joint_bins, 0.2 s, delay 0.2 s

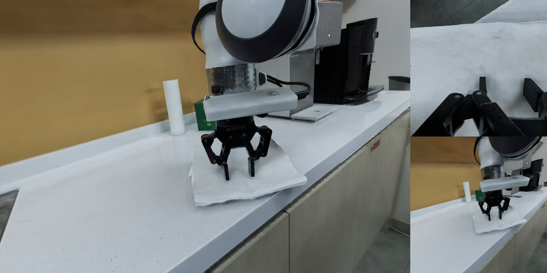R joints 0 18 15 -128 -8 146 52, 526 147 23, 0 0 -100, 53 85 0, 46. Camera 241 403 242, 80 -51 -32, -57 -81 -14

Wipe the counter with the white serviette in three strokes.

123 127 126 126 130 129 120 140
